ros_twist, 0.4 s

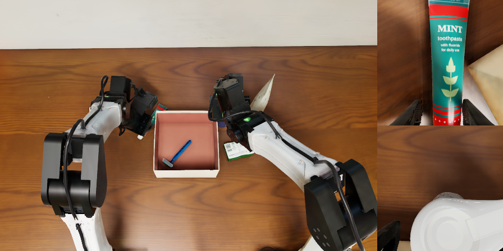R 463 -85 121, 70 -1 -72, 0 -100 1, 69. L 434 172 21, 21 -31 -93, -52 -84 16, 37. Camera 70 50 857, 39 -2 -92, -3 -100 1

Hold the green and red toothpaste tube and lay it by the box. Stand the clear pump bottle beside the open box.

right_twist: {linear: {x: 0.003, y: 0.000, z: 0.001}, angular: {x: 0.01, y: -0.01, z: 0.00}}
right_gripper: {position: 0.005}
left_twist: {linear: {x: -0.005, y: -0.006, z: 0.000}, angular: {x: 0.00, y: -0.01, z: -0.02}}
left_gripper: {position: 0.000}
